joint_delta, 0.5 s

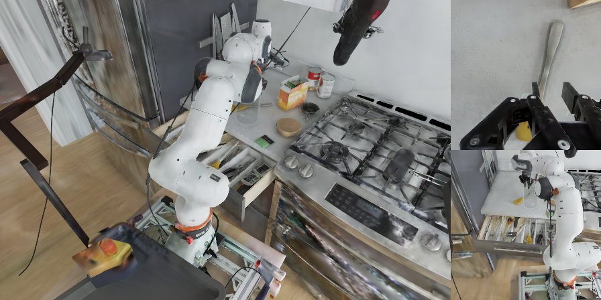R joints 5 42 13 -66 -10 109 -128, 735 167 88, 0 -1 -100, -57 -82 0, 33. Camera -374 -389 845, 60 41 -69, 56 -83 0

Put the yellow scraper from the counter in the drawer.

R496480502471501506496501
